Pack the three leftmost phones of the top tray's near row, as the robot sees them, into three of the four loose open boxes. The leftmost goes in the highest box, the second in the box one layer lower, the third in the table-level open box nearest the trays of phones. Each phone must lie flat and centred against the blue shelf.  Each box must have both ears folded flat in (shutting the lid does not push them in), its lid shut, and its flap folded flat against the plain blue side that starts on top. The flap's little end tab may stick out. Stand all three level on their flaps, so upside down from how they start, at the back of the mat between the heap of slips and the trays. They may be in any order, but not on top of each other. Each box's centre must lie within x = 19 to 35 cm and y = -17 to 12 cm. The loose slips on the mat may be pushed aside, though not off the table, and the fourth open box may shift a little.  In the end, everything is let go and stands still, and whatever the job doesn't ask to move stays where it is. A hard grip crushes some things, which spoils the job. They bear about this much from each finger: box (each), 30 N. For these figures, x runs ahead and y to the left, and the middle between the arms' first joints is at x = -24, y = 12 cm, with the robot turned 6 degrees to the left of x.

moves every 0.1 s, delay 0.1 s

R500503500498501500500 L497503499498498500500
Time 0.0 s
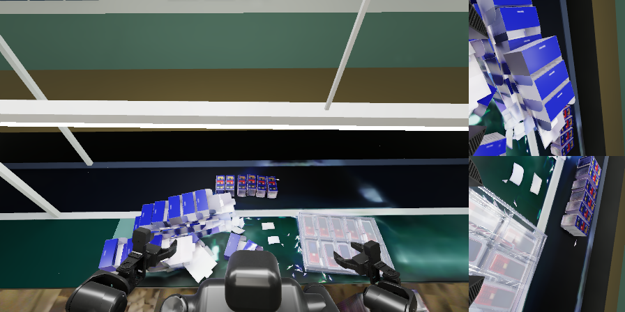C546 R618745345468558575592500539094e610748238 L427713343521558578597499474095e405690219

R501505500497503499500 L494506498496496500500
R501509501493505498494 L488512495492493500494
R502513501490506498494 L484516493488490501494
R502515501490507497494 L481520492486489501494
R502516501489508497491 L479521491485488501492e503464511
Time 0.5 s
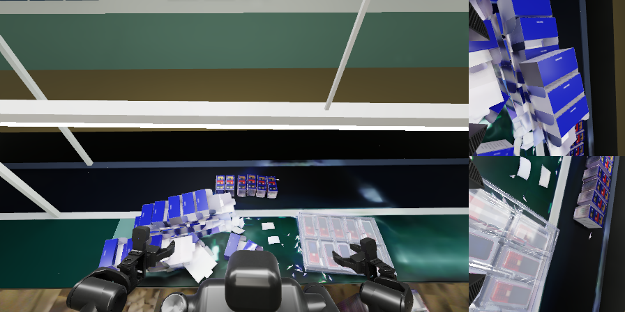C546 R619750345477569569596503529089e616744241 L422720341511570571599497488089e407680220

R501516501489508498488e533457499 L479521491485488501490
R507515499487509497490e536446499 L480521491485488501492
R508517497485511497488e536442503 L480521491485488501490
R507519497484512497492e535440508 L480521491485488501493
R507520497483513497490e532435509 L482518493488490500493
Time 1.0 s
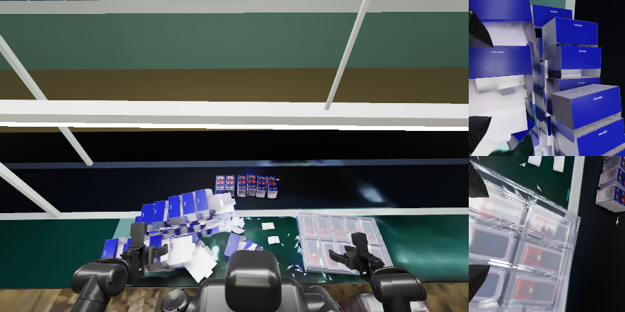C546 R619758346486579559598503518073e627728243 L412730336496586551599498510077e408664228

R507521497482513497493e529432512 L485515494490491500495
R508523496482513497490e524438517 L491509496494494500500
R508524495483511497493 L495505498496497501500
R505519496488508498492 L497501500
R503514498491506498494
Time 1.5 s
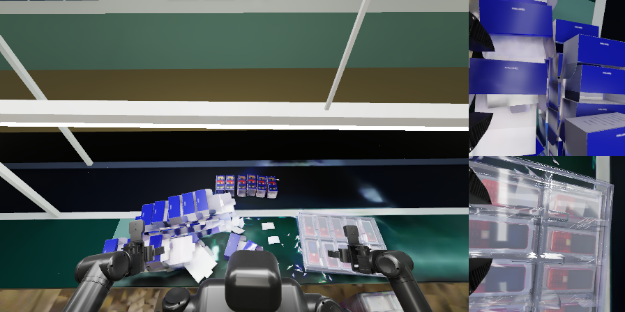C546 R622767346499592539600501499061e637706249 L408734335492591541598500519072e409656234

R502509499494504499500
R501505500497502500500
hold
hold
hold
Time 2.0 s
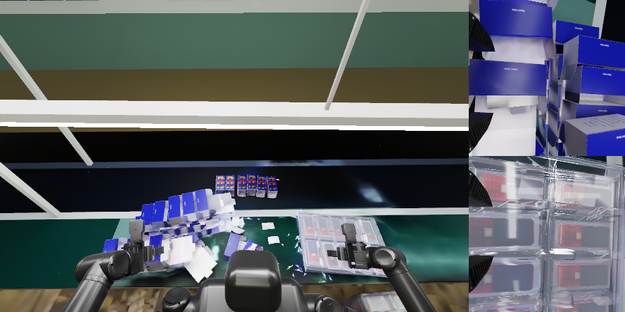C546 R622769345501594534600501495058e639703254 L407734335492591541598500519072e408655235

hold
R501506503 L499505504500501500500
R501512507 L497510509
R500521510 L497521513500502499500
R500528512 L497527516
R499527508 L500529511
R499523504 L501527506
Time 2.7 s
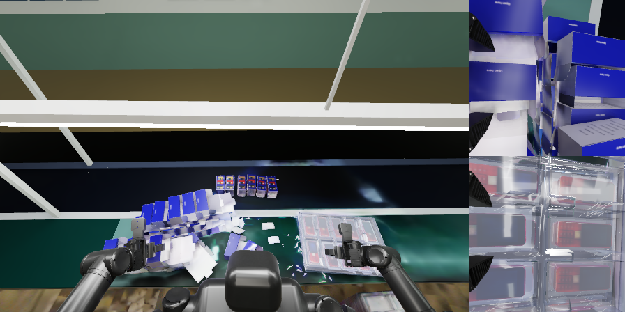C546 R623779350502594534600500495058e640704257 L405743342492590543598501517072e402657240

R499515502500500500495 L502519503499501499494
R499509500500500500495 L502513501499501499494
R499504500500499500487 L502506500500501499487
R498501500500499500488 L502503499500500499487
R499500500500500500487 L502501500500500500487
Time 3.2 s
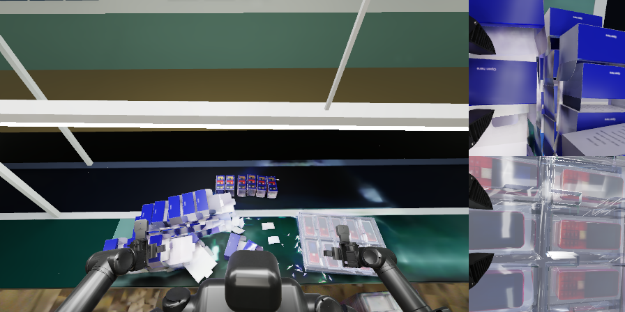C546 R623784351502594534600500495047e640704258 L405748343493590542599500517061e398659243

R499500500500500500490 L502501500500500500487
R499500500500500500494 L502501499500501500488
R499500500500500500494 L502501499500501499490
R499500500500500500494 L502501499500500499494
R499500500500500500504 L501501499499500500494
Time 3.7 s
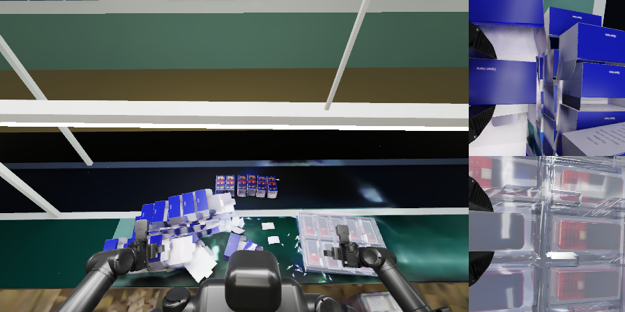C546 R623784351502594534600500494047e640704258 L405748343493590543599500517055e398659243

L501501499499500500494
L501501500500501500504
hold
hold
hold
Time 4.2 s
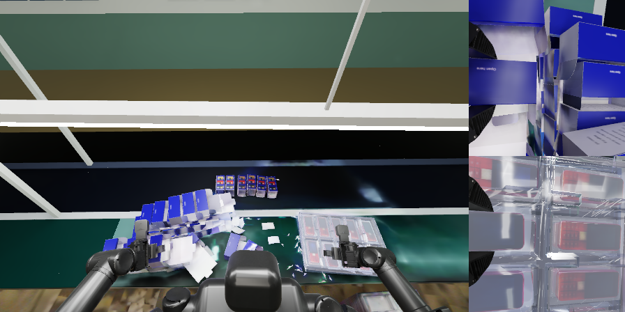C546 R623784351502594534600500494047e640704258 L405748343493590542599500516055e398659243

hold
R500494500 L500495500
R500488500 L500489500
R502478502 L502480501502501498500
R503472502 L502473504504501497500
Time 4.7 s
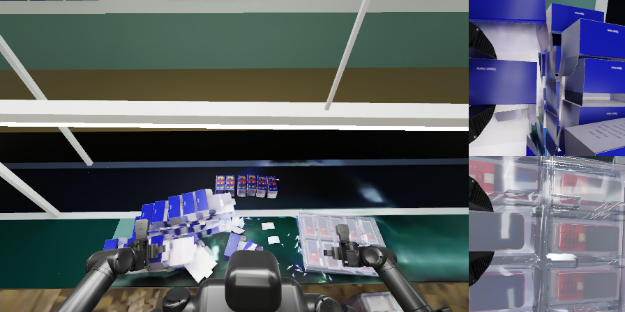C546 R622779350501594533600501495047e640704258 L407746342496591542599498515055e399661241

R504476502 L511477506508505490500
R503484502 L519482507511509485500
R502492501 L527488507514510480500
R503497501 L532491508515511478500
R502499500 L538493508515513477500
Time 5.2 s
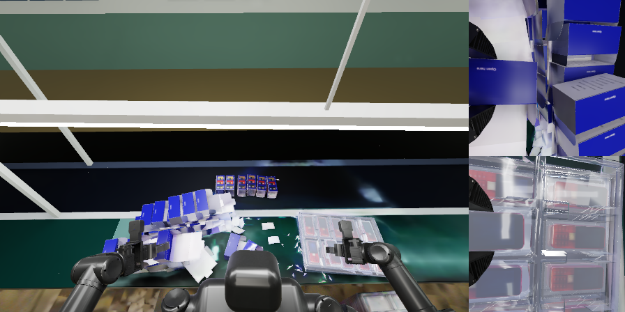C546 R622772351502594534600500495047e640703258 L420738344529578555595468495055e397672234

L541492508515513477500
L547491509514513476500
L552492509513513477500
L559493510512513478500
L563493510511513478500
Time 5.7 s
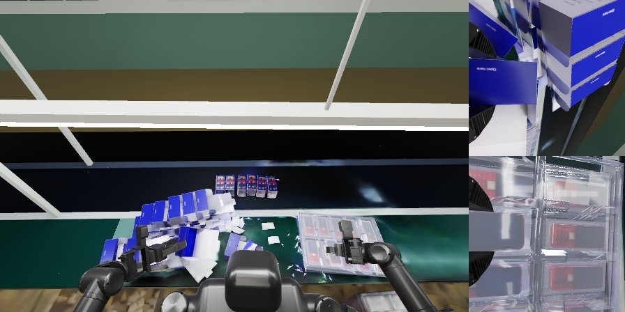C546 R623772351502594534600500495047e640703258 L445735348569544557570438464055e391690235

L567494511509512480500
R499499500 L567496511507510483500
R492494499504497502500 L568497511504508486500
R486489499507495503500 L568498512502507487500
R479481497510494504500 L568500513501506489500
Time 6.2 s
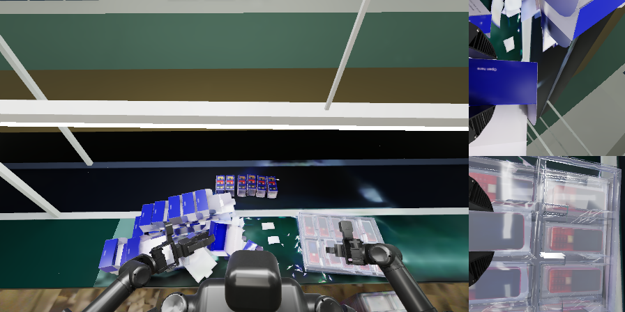C546 R620770350499592538600502498047e639704255 L480733354587515547542427446055e382701258

R473475497511493505500 L567502514499505491500
R472472497511493505500 L566504515497503493500
R474471498510493505500 L565505518496501493500
R475470497509493504500e493502485 L565506519495500494500
R474469498508494504500e495497488 L564508521494499495500
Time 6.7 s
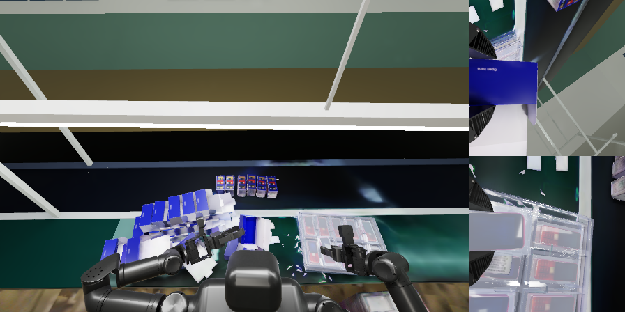C546 R607757348485584553599510511047e635709246 L514734363590505543530419449055e384711300

R474470498505494503500 L563508523493498495500
R475471498504495503500 L562509525493497495500
R475472500503496502500 L561510528492495495500
R473473502502497502500 L561510530491494495500
R471475504500497501500 L560511531491493494500
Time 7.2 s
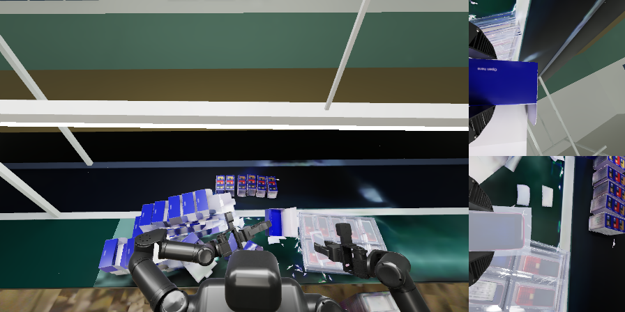C546 R593742348476579556597515519047e635704246 L546740374588505548525410464055e410726331

R471477505 L558512533491492494500
R469480507498499500500 L547512530491493495500
R468483508497500500500 L537509527493494496500
R472488508 L520505519496495497500
R477491507498500500500 L509501511499497498500
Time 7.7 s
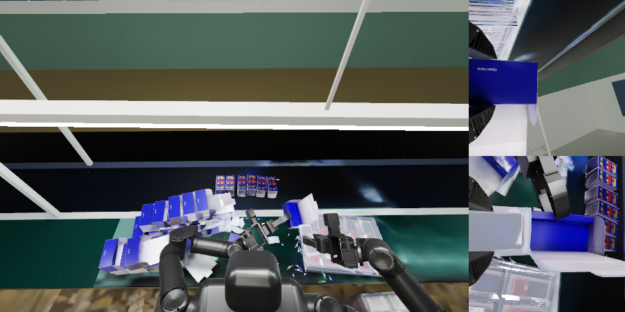C546 R579732352476581554597516520047e640696258 L569745385583506555521405479055e434736340

R486495504 L500500507
R493498502 L498498505
R497499501 L498498504
R498500500 L498498504
Re500495499 L498498504
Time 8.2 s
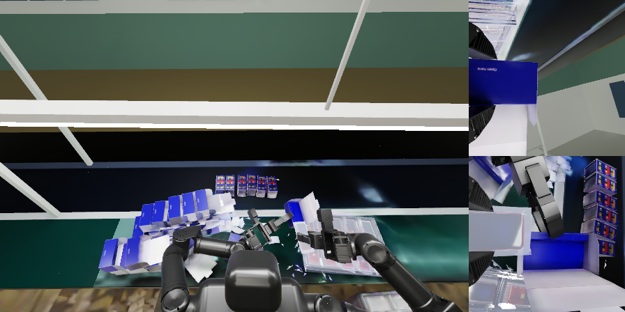C546 R575731353476581553597517519047e641694264 L569746386583506556520404479055e437737340

L498498503
L499499502
hold
hold
hold
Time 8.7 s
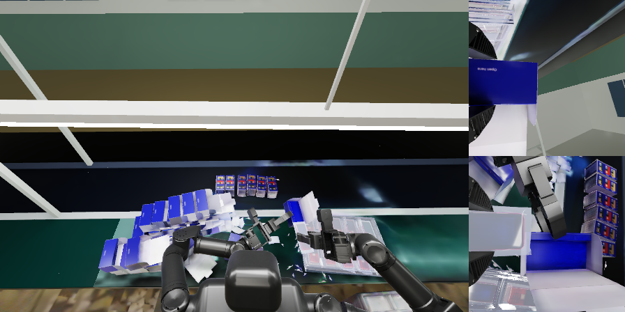C546 R575731353476581553597517519047e641694264 L569745387583505556520404479055e437737340

hold
R498497509499501500500
R495494519499502499500
R491490536
R489488548500501499500
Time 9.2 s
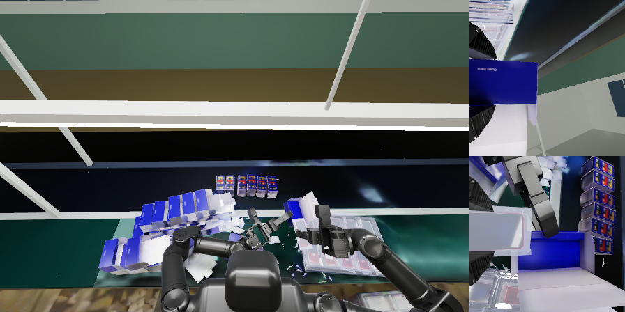C546 R573729360478582553597515517047e642694274 L569745387583505556520404479055e437737340

R494491553
R498494551501500501500
R510502542503501501500
R516508533504501501500
R518515521504501501500
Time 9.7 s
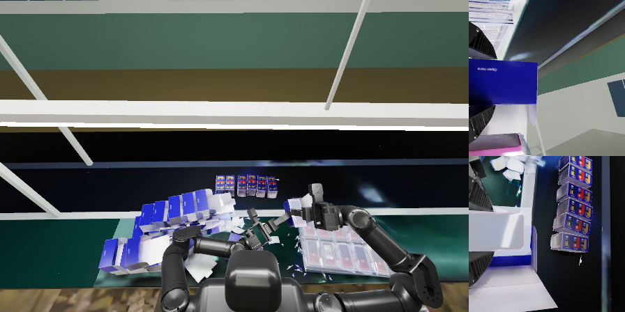C546 R575727384478579557597515517047e641695292 L569745387583505556520404479055e437737340

R516518513505501501500
R510520507504501501500
R502520504503501501500
R498517501
R497513498
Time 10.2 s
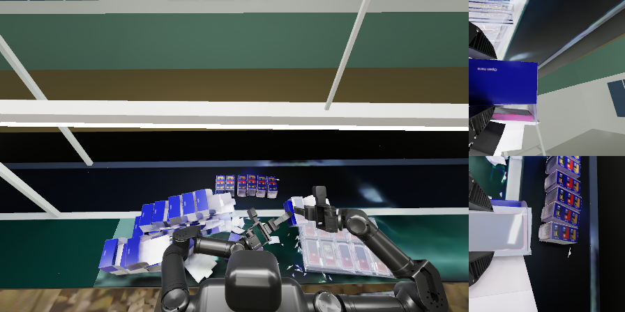C546 R579736388478574563597515516047e642696288 L569745387583505556520404479055e437737340

R499508497498499500500
R500505495497499499500
R500503496496500499500
R499501498495499499500
R499501499496499500514
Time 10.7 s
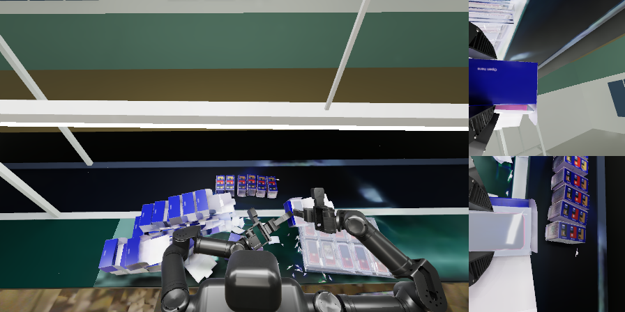C546 R579738387479578559598515516047e642696288 L569745387583505556520404479055e437737340

R499500499498499500507
R500497499499500500509
R500495499
R502485499498499499500
R503477498496499499500
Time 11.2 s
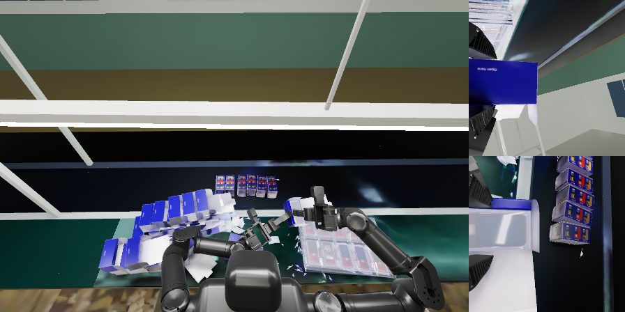C546 R579736385478581555598515517057e641696291 L569745387582505556520404479055e437737340

R503477502
R502485502499500500500
R501493500
R500497501
hold
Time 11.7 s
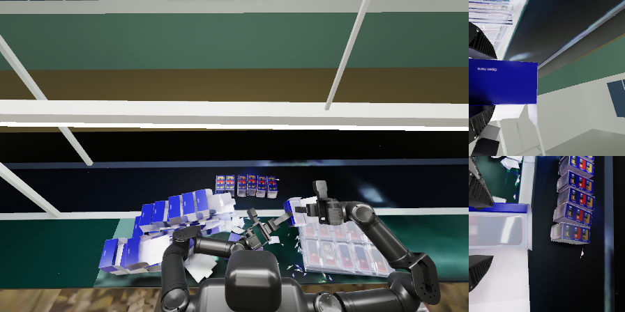C546 R580730386479582553598515516057e640696295 L569745387583505556520404479055e437737340

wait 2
R499487520502507511494
R498474540505515523494
R498478551504511516487
R497488552501503504487
R490505545500500500487
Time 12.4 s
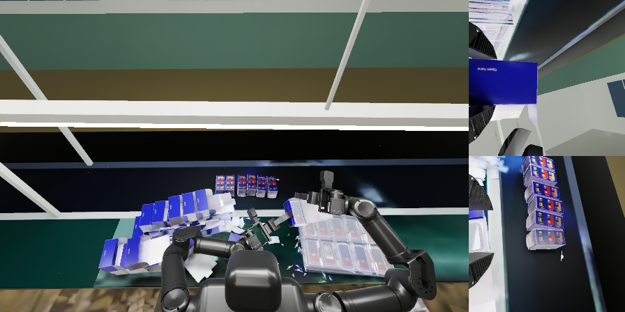C546 R578721404470574560594533506045e639697300 L569745387583505556520404479055e437737340

R492520537500501500487
R495527508499500500487
R499524486499500500490
R503521469499500500495
R503523461
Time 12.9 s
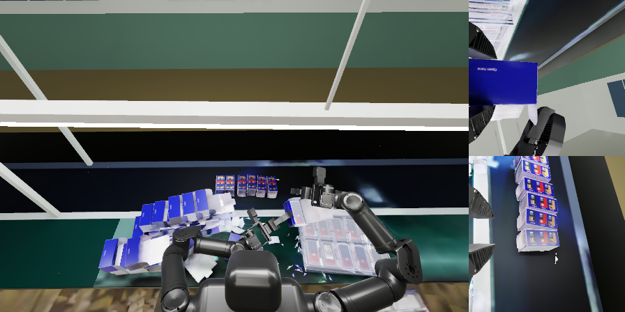C546 R577730407471574561594533505029e637698305 L569745387583505556520404479055e437737340

R502519471
R499515484
R498508494
R499507495
R504495477 L499498501
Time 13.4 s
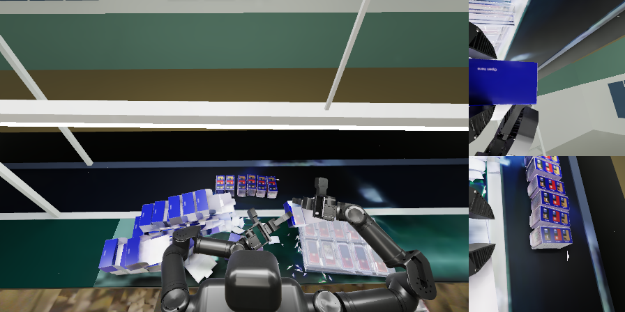C546 R578735400471574561594533505029e641697292 L569746387583506556521404479055e437737340

R508485458 L500498501
R512480448
R512484445
R509497442
R507508443
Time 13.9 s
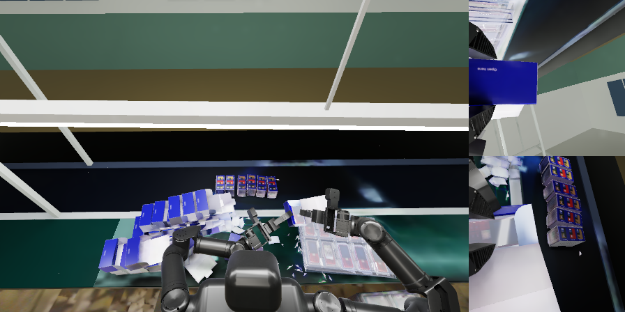C546 R583728375470574560594534505029e641693271 L569745387583505556520404479055e437737340

R504520450e489505441
R503525459e487510451
R496527481
R494528499
R491515521
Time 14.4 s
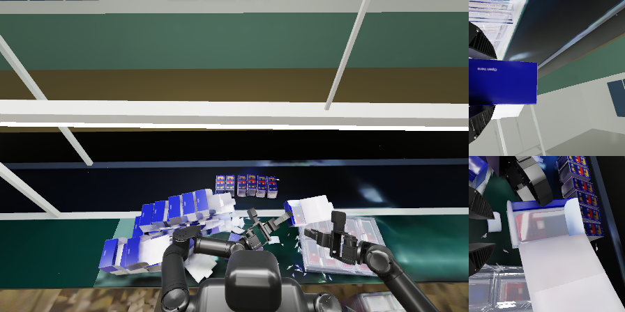C546 R584740361471574561594533505029e638694255 L569745387583505556520404479055e437737340

R491502536
R493496544
R494497543
R495501530
R497503517
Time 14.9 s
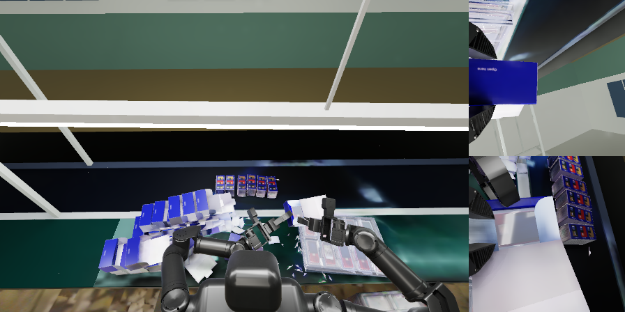C546 R580740379470574560594533506029e642695270 L569745387582505556521404479055e437737340

R502501498
R505499485 L500498498
R509498471500499506500 L500498499e499504497
R510497464500497512500
R515503465498496519500 L499500500497499500500
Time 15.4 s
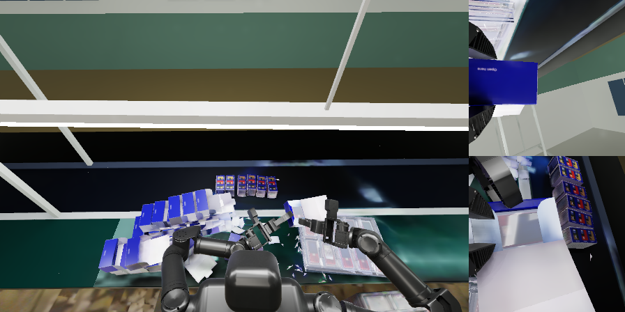C546 R582739370462571559591541508029e641695264 L569745387583505556520404479055e437738340

R513507469497494525500 L499498499497499499500
R517511478495495528505 L501493496497500498500
R516512485494495530505 L501494495495500498500
R516514493494495530514 L501492494495500498500
R516517498494495530512 L501492494496500498500
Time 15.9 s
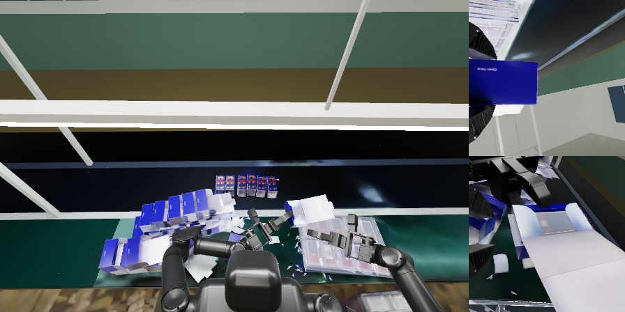C546 R588742359425545548557581514035e639698255 L569743385582507556518403486055e437739340

R516518500493496530519 L502492494496500498500
R516519500493496530513 L502492494495500497500
R513515509493496528521 L502492494495500497500
R510513518493497526516 L502493494495500498500
R503502530494498521522 L502493495496500498500
